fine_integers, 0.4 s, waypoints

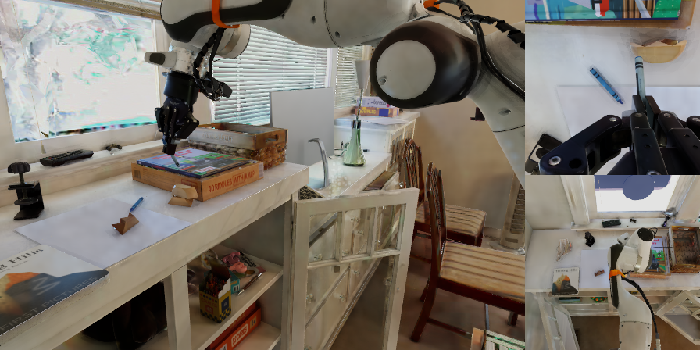R 757 46 137, 16 21 -96, -99 6 -14, 8. Camera 146 558 303, 54 -79 -29, -82 -57 0
75667,4647,13652,-19864,20821,699,756

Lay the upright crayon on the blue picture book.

79024,-1351,13842,-23623,20826,-5532,0
